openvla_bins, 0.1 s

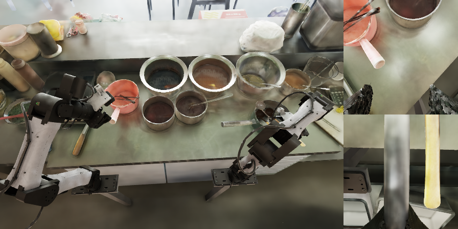R 485 113 842, 0 63 77, 100 -4 4, 12. L -264 0 756, 30 10 95, 69 66 -29, 56. Camera 959, 0 -50 -87

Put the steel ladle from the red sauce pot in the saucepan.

129 132 125 120 131 123 0 128 128 128 128 128 128 151
